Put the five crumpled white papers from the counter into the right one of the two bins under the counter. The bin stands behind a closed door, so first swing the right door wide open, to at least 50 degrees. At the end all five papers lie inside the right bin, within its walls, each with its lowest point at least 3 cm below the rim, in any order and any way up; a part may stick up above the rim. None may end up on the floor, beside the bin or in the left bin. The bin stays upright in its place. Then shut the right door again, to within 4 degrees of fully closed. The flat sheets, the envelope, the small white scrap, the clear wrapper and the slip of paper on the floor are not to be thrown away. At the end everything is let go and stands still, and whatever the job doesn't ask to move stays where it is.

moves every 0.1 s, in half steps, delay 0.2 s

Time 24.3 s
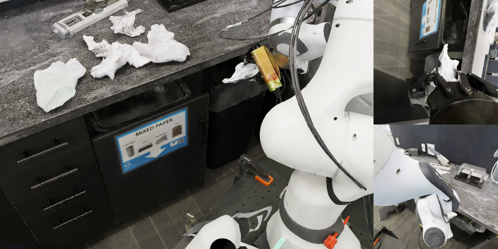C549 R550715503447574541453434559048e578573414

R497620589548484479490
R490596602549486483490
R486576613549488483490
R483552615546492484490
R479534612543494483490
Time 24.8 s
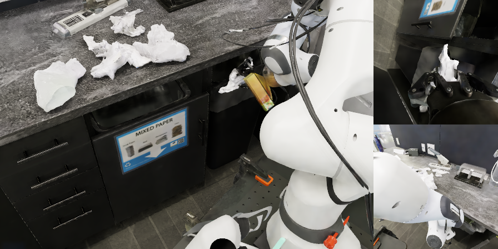C549 R548735515448565555442426533048e580595425

R479522605539498485490
R478516599537498484490
R476514594535500485490
R477514591535500485490
R475514587535502485490
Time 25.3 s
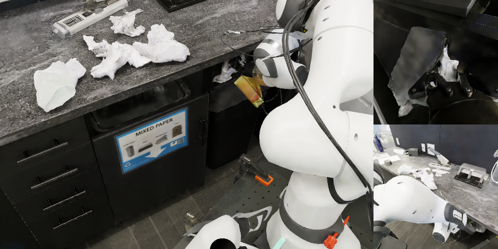C549 R542740535448551568437423510048e576611429

R474514586534502483490
R478514575530502485490
R480512563527502486490
R488512542519502488540
R493512525513502490540
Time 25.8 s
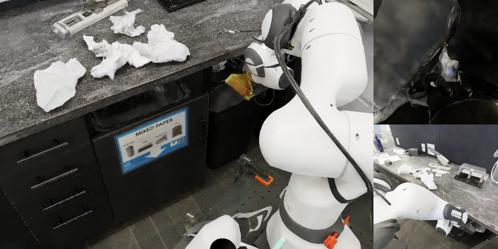C549 R537739552451539578432427494048e570624430

R499512512508502492540
R501510506506502493532
R501508502504502494524
R500508500503500492515
R497508497502500495506
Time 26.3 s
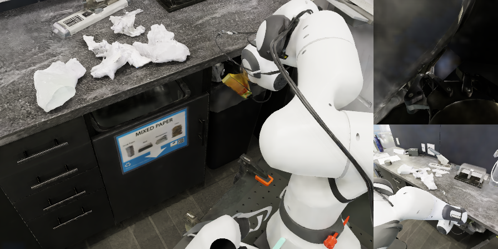C549 R536740556452535580431428490073e568630430

R497504497
hold
hold
hold
hold
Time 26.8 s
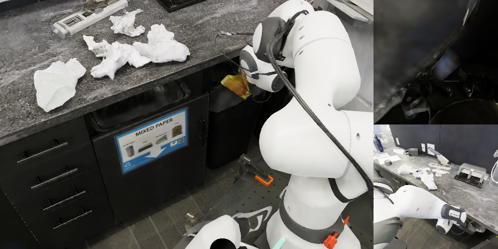C549 R535741557453535581429431489088e566631430

hold
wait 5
R508496473501488493500
R514494448505474487500
R520490421506464480500
R524484404506458478500
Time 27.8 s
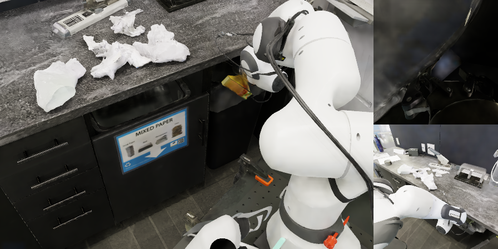C549 R536741556452535581428432487088e567630430

R523474392504456479500
R517466385504456479500
R515458375504454479500
R513450370503452477500
R510440364503450477500
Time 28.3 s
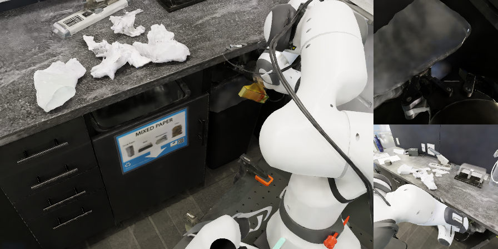C549 R541741544441536572426441468088e572622430

R510428364501450478500
R508414363501448478500
R504402365503446477500
R500390365503444477500
R496380366502444475500
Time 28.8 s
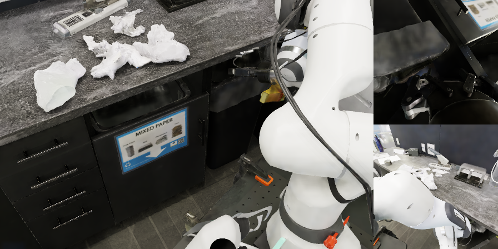C549 R544733525428543554431453445088e575606429

R488376374504444474500
R481374382503444472500
R469372394505444472500
R462374403507442471500
R445378424511442469500
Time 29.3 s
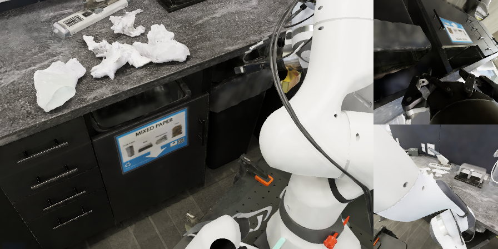C549 R544712505419552528450465421088e573582420

R433384442512442467500
R416400467513442464500
R406416489514446463500
R396434511517450460500
R394448531521452458500
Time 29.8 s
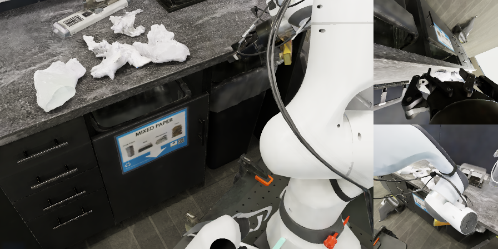C549 R533693497422563506475479405088e566567411

R400460542523458462500
R409468546522464464500
R432476543518472470500
R448482540517480475500
R474492535512488482500
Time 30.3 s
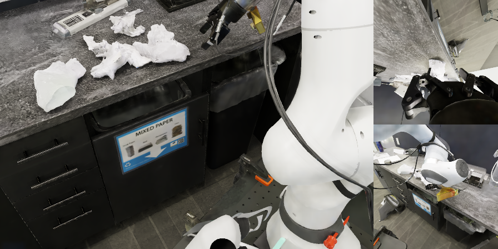C549 R509681500438578492506494400088e554563406

R492502527507494486500
R506506524504498489500
R509508520502502490500
R509506520503502492500
R508504518503502492500
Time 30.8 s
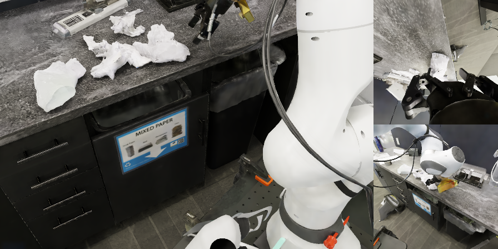C549 R503678502443582492513499401088e550563406

R505502515501500493500
R502500510
R498500505
hold
hold
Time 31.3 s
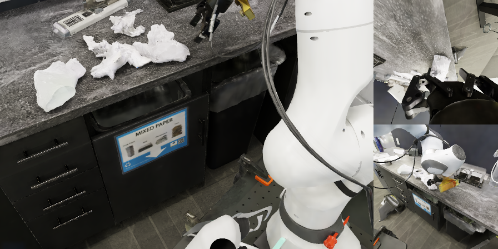C549 R505679504446584493513500401088e550564406

hold
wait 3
R486522497500496500500
R471546498500490500500
R459566496501488502500
R453580497503490501500
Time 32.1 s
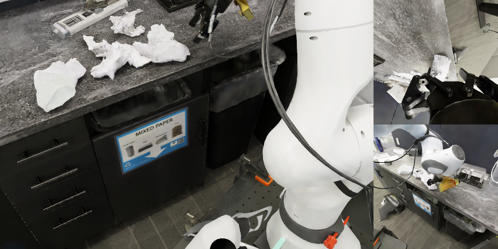C549 R503680504446584492513499401088e549565407

R458576499503492501500
R462564499
R470544502
R476530504
R483514505
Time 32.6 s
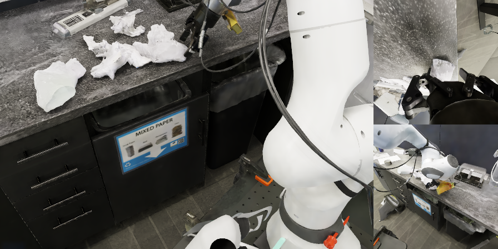C549 R496693502448585489517498401088e547571412

R487506506
R491500504504498505460
R491500504504498505460
R492500501504498505460
R492500501503500503460
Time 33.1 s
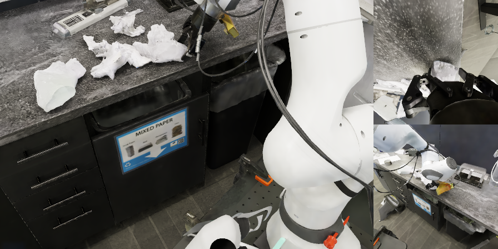C549 R494696503448585489518498402081e546573413

R492500501502500504460
R496502500501500502460
R499502498501500502460
R502502499500500500460
R502500499500500500460
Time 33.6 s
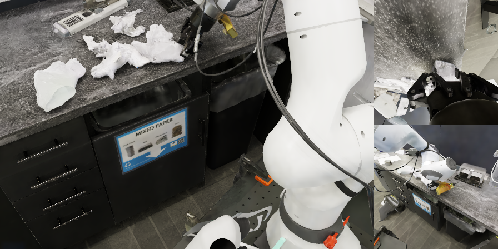C549 R493696503446584490518499402056e545574413

hold
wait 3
R507482497
R515464495
R523438492
R529416487
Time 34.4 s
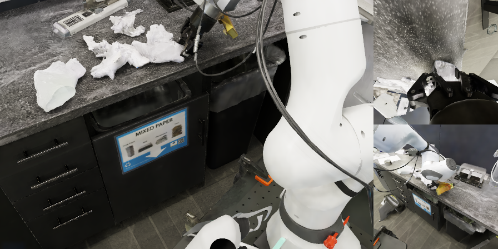C549 R493696503446584490518500402056e545574413

R532408477
R535410470
R529436466495498498490
R522462466494498496490
R516482467493498494490
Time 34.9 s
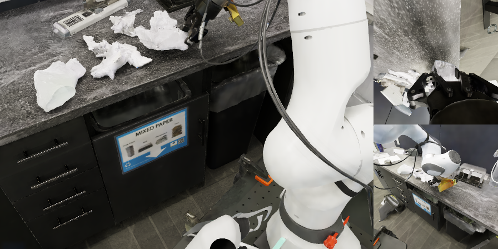C549 R497684506445583493517503402056e547568409

R513492470491498495490
R512494473491498495490
R511492475494500496490
R509490481
R507488486
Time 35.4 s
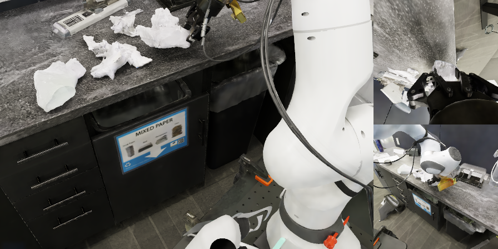C549 R498682503446584491518502402056e548566407

R503490492
R501494497
hold
R498504501
R499504503
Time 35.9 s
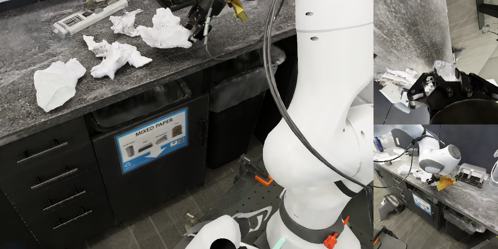C549 R500680501447584490518500402056e549564406

R499504503
R500504504
R500504504
R500504504
R531510482493498503490
R563516459488494507490
R601530436481492512490
R628536422479492518490
R633540420479494518490
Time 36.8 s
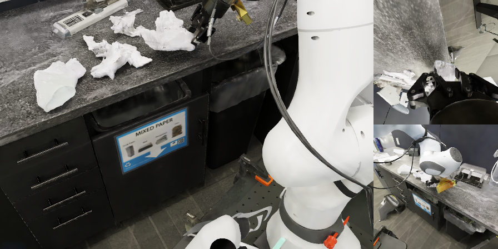C549 R504682498445583486518496402056e551564406

R625542421482496519490
R609548430483500516490
R595556439486504513490
R589570448485508511490
R587580455486512508490
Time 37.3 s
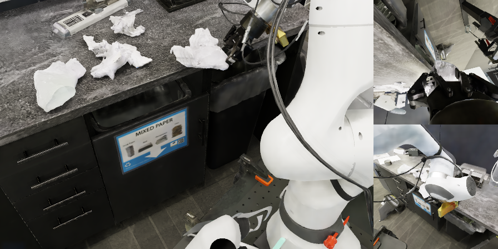C549 R527689484439575475520484403056e561564408

R585590469485520506490
R583596479486526504490
R574602500486536502490
R567608519487544499490
R556614548485554496490
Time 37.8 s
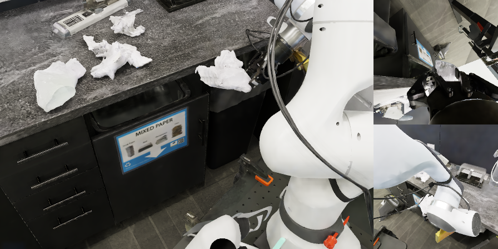C549 R547705473434570473510472405056e569571413

R547618573484562494490
R528614599486566497490
R514608616487568499490
R494594631489566505490
R483584641493564510490
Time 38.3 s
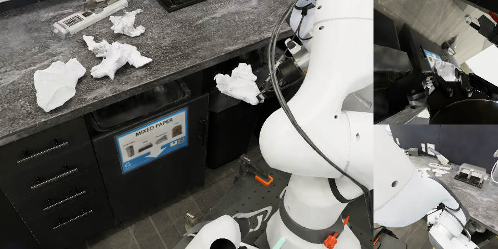C549 R557722478429569487480462410056e575581420

R470572651497562512490
R465566655498560516490
R458562663499560518490
R455558666500562520490
R456552659502558519490
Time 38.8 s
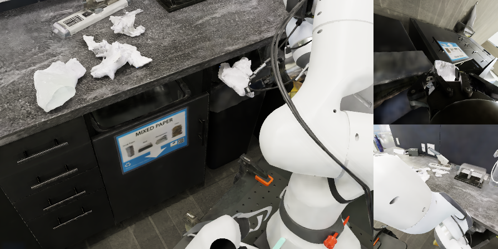C549 R551735502424563515448454428056e577598426

R458548647502554519490
R464542632503546516490
R470536620505542515490
R474532610504540514490
R476530604503538512490
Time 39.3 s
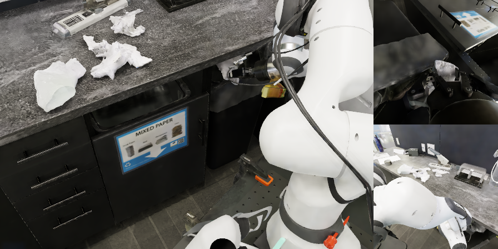C549 R541740527425553539434446447056e576613429

R479528588502534510490
R483526575502530505490
R489526551501520502533
R494526531500514500533
R499526518499508498533
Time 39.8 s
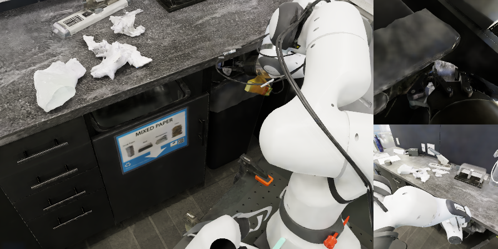C549 R536741541429546553430442458056e574622430

R503524512498508496525
R502524510498506496516
R501524508498506496507
R498522505
R499516503
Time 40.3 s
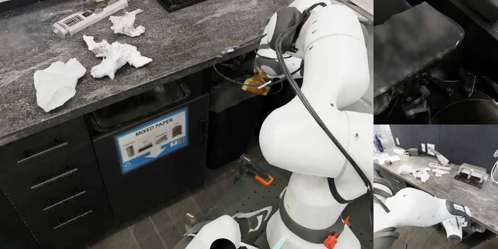C549 R535741544431545556430441461088e574625430

R501510502
hold
R504498500
R504496498
hold
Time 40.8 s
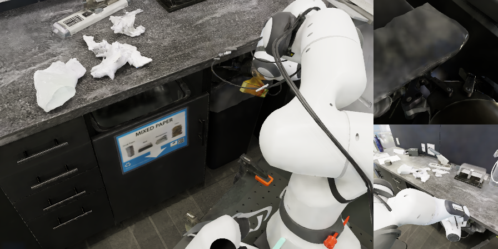C549 R535744545432547557428442462088e572628430

R499498498
R498498496
R498498496
R498498496
R498498496
R498498496
R498498496
R498498496
R498498496
R498498496
R499496498
R499496498
R500496500
R500496500
R500496500
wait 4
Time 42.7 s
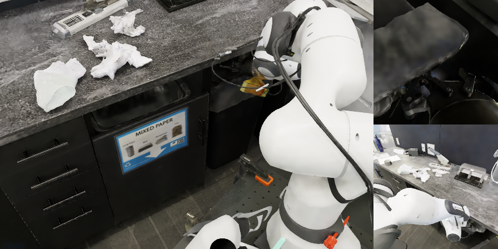C549 R535744545433547557428442463088e572628430

hold
R505498472500492496500
R509494446500486489500
R513490420502478484500
R516484406503472481500
R511480395502466480500
R505476391501464478500
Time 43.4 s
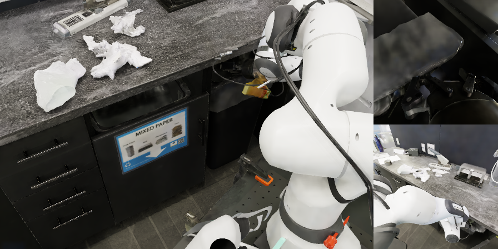C549 R536744539432550554427445460088e573622430

R495474389502462475500
R487472390502460475500
R475470389501458473500
R467472390501458473500
R458470390501456471500
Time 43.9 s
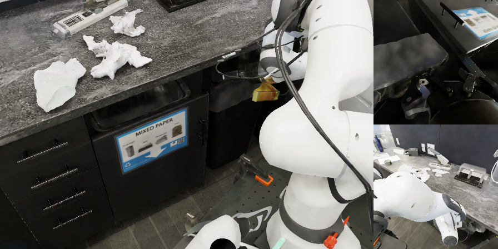C549 R536742524430557543429453447088e574609429

R454470389502454469500
R448470387501450467500
R444466387503448466500
R439464387503446466500
R436462388503446466500
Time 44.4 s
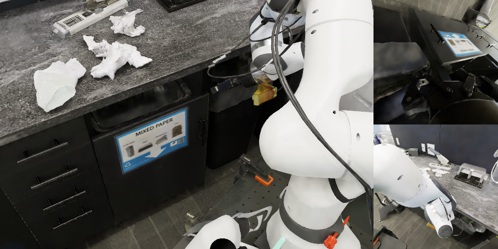C549 R527737504430567525439462431088e568595426

R435460391503444468500
R434460394503444468500
R434458398504444470500
R433456403504444470500
R431456408505444472500
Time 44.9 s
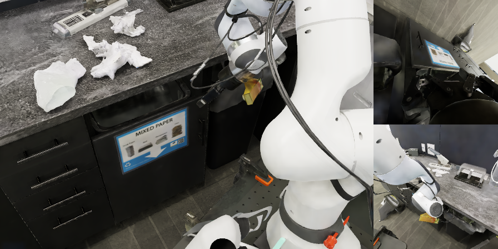C549 R511730480439579500462471412088e554580419

R430454410507444471500
R428454416508444473500
R425454419509444472500
R421454423512444473500
R419454429512444473500
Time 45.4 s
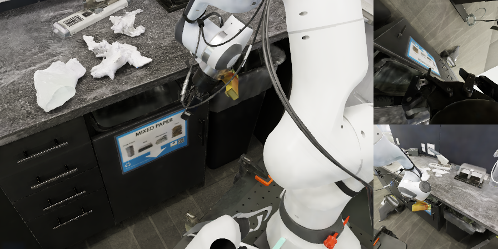C549 R496723460455588482492476403088e542570409

R413454436515442474500
R411454441517442475500
R404452446519442474500
R401452449520442476500
R394452453522442475500
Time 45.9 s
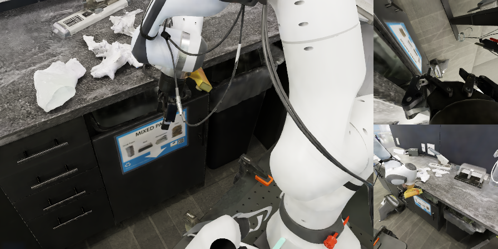C549 R481716445476594474522480405088e531564398

R390452459524440474500
R383452468529440472500
R376454476531442471500
R371454484537442471500
R365454491542444471500
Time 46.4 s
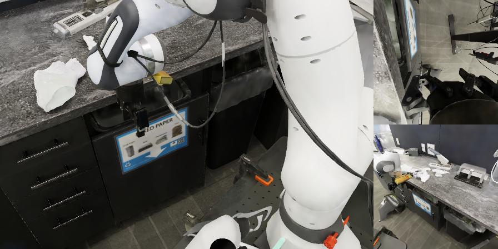C549 R460708430502599484557486419088e521560383

R362458504549444472500
R356462511552446473500
R355464522555450476500
R352464532558452477500
R355464544559458481500
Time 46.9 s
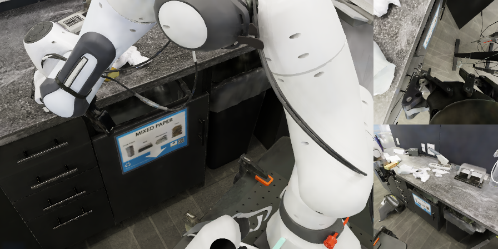C549 R441698423518598510580491440088e512562372

R359462551560460482500
R363462556559464485500
R367460556558466488500
R368460553559468490500
R371458550559468490500
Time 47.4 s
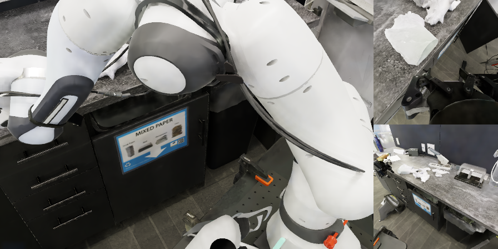C549 R421690426521586546593496463088e502570362

R382460539553472492500
R390462528548476494500
R414474518534484498500
R436482513524490500500
R451488508518494501500
